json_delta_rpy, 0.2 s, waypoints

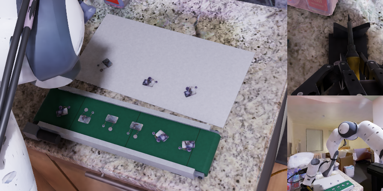R 664 215 45, 54 3 -84, 6 -100 0, 25. Camera 9 -204 863, 51 19 -84, 10 -98 -16

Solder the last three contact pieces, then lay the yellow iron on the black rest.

{"arm": {"position": {"x": 10.5, "y": -0.8, "z": 3.9}, "rotation": {"roll": 0.2, "pitch": -1.3, "yaw": -0.6}, "grip": 0.00}}
